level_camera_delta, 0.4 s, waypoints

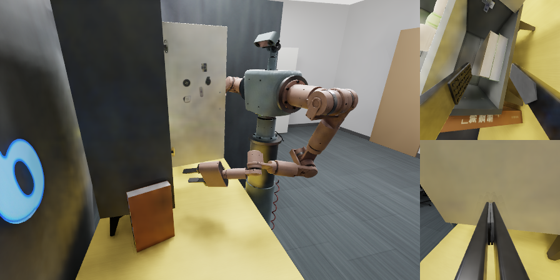R -76 491 1243, 50 21 -84, -86 1 -51, 0. L -105 506 876, -92 23 32, 33 89 31, 61. Camera 722, 0 34 94, 100 0 0

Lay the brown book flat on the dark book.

R500500500 L519496417532480464508
